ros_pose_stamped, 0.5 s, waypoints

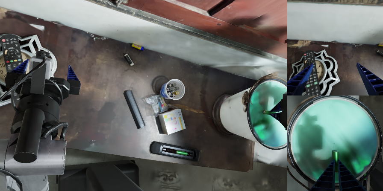R 290 -478 268, -6 -34 -94, -98 18 0, 9. L 439 232 201, 80 -9 -60, -11 -99 1, 103. Camera 297 200 866, 8 -34 -94, -3 -94 33
right_pose: {position: {x: 0.2897, y: -0.4781, z: 0.2680}, orientation: {x: 0.631, y: -0.756, z: 0.112, w: 0.135}}
right_gripper: {position: 0.0094}
left_pose: {position: {x: 0.4386, y: 0.2316, z: 0.2011}, orientation: {x: 0.892, y: -0.048, z: 0.448, w: 0.027}}
left_gripper: {position: 0.1034}

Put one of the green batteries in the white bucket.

right_pose: {position: {x: 0.2903, y: -0.4797, z: 0.2568}, orientation: {x: 0.632, y: -0.755, z: 0.112, w: 0.135}}
right_gripper: {position: 0.0000}
